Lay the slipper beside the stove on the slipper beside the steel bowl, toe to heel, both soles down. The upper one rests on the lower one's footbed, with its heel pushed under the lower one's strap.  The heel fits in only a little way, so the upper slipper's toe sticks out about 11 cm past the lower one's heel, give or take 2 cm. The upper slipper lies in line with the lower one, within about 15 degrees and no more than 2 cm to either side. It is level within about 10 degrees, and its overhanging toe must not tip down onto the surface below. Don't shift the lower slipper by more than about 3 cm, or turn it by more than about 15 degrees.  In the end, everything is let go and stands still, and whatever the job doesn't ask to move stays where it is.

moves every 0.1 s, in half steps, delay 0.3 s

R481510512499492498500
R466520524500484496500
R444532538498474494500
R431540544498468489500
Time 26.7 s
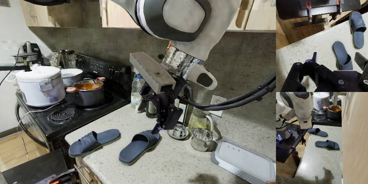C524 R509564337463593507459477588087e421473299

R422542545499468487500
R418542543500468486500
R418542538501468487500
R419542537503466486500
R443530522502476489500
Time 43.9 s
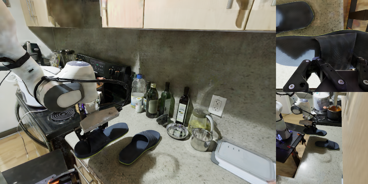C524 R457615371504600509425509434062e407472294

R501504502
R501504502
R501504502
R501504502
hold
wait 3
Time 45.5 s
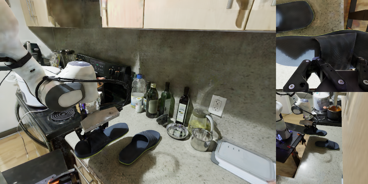C524 R459616370503600508424508435062e408472296

R549536436500496500490
R552540436
R546536445499494498490
R548542460498494497490
R548548479500494496490
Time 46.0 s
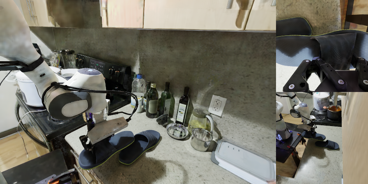C524 R468621359500600507423505437062e413472299

R540538491501494494490
R539536509501496494490
R533532522502496496490
R526526526502496496490
R524522527502494496490
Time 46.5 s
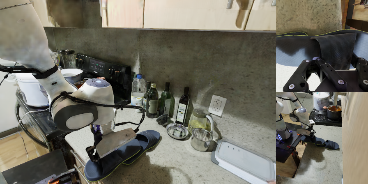C524 R475627355501600506423505436062e420473305

R523516525502494496490
R521512522502496496490
R518508517502496496490
R517508515501496494490
R517508515503496493490
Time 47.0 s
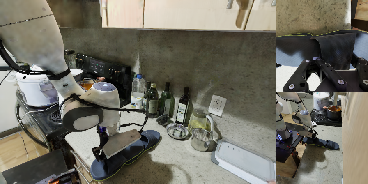C524 R478630360501600507423505436062e425474311

R517506515503496493490
R516506518504496495490
R513506513502496496490
R511504510501496494490
R507504507501494494490
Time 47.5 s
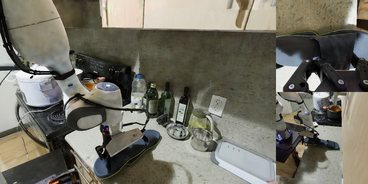C524 R480631362502600508423506436062e426475314

R506504506501494494490
R505502504501496494490
R505502504501496494490
R504502502
hold
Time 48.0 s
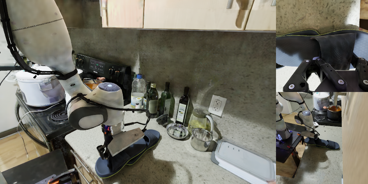C524 R481631363502600508424507436062e427475315

hold
hold
hold
R498500497
R498500497
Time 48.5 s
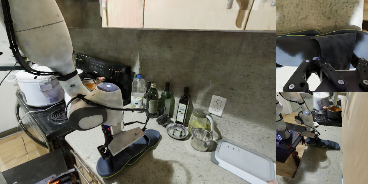C524 R482631364504600509425509435062e428476316

R498500497
R496500498
hold
R501498497501498502490
R507498496501496502490
R510498496500494500490
R512498497500492500490
R515498498500492500490
R517498496501492502490
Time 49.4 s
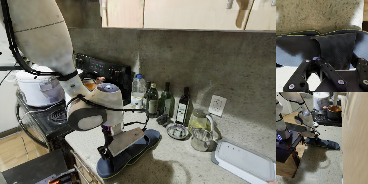C524 R482631363504600509426509433062e428476316

R516498499
R514498500
R511498502
R509498504
R509498504
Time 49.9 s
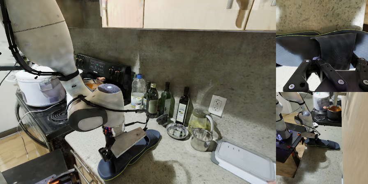C524 R483631362504599509429510430062e428476315

R509498504
R507500503
hold
hold
hold
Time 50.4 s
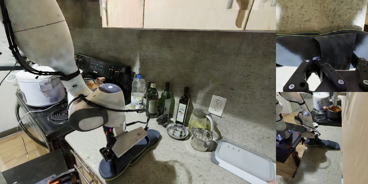C524 R484631362504599510429510430062e428476315

hold
hold
hold
hold
hold
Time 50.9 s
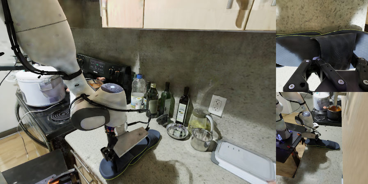C524 R484631362503599510429509430062e429476316

R499500498498500501525
R499500498500500500525
R499488498500500500525
R499474498499500498518
R498442494499500498509
R496412490
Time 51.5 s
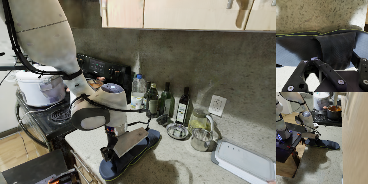C524 R484631362503600509429508430082e427475314

R496384486
R494366483
R491376482
R489394483
R487432487
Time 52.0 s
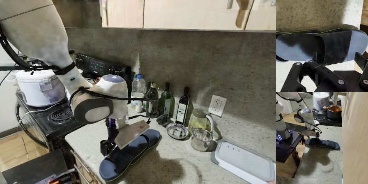C524 R485617362502600508430507429087e420473304

R488464489
R489488490
R489500490
R489502490
R491500494
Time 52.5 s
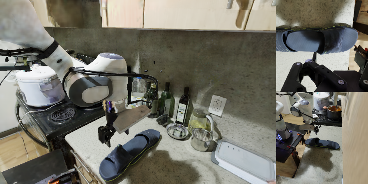C524 R485606361502599510429509430087e411472293

R496496498
R498496501
R501496502
hold
hold
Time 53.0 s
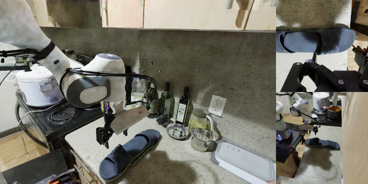C524 R483606360503600508429508430087e410473292

hold
hold
hold
hold
hold
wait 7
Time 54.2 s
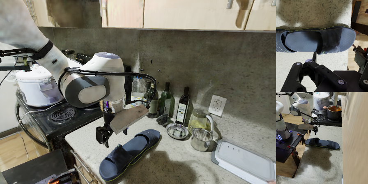C524 R483606360504600509429509430087e409473292

hold
hold
hold
hold
hold
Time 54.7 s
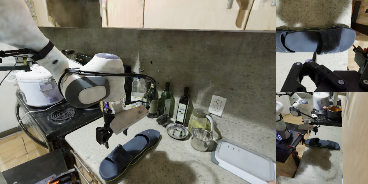C524 R483606360504600509429509430087e409473292

done
